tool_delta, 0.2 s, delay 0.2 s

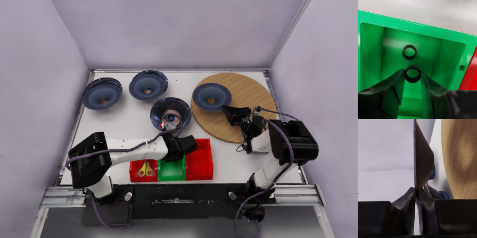R 230 726 496, -36 10 93, 6 99 -9, 2. L -25 800 283, -8 88 47, 97 -4 23, 22. Camera 856, 0 86 51, 100 0 0

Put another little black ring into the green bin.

R500500500500500500498 L498484507505503503485
